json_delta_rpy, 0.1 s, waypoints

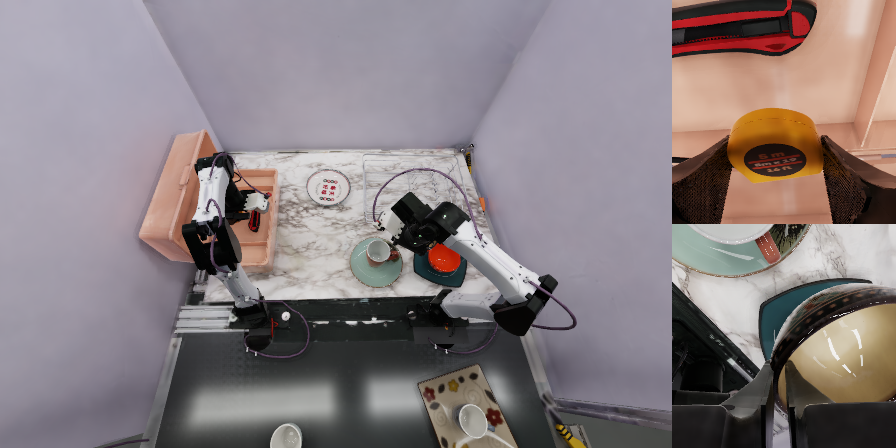R 167 -198 200, 24 10 -96, 88 -45 18, 7. L 321 397 155, -3 -8 -100, -100 4 2, 62. Camera -167 41 950, 49 0 -87, -1 -100 0

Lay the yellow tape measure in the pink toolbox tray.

{"right": {"position": {"x": 0.3, "y": -0.6, "z": 0.0}, "rotation": {"roll": -0.1, "pitch": -0.1, "yaw": -0.1}, "grip": 0.00}, "left": {"position": {"x": 6.7, "y": 12.6, "z": -7.0}, "rotation": {"roll": 0.0, "pitch": -0.5, "yaw": -2.9}, "grip": 0.55}}
